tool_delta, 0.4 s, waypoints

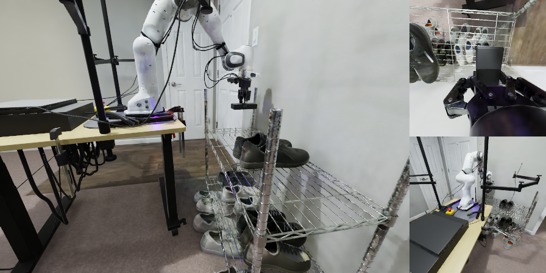R 253 151 1053, 0 100 -1, -19 1 98, 66. Camera 217, 0 33 94, 100 1 0

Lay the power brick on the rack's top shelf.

R501465531498500506460
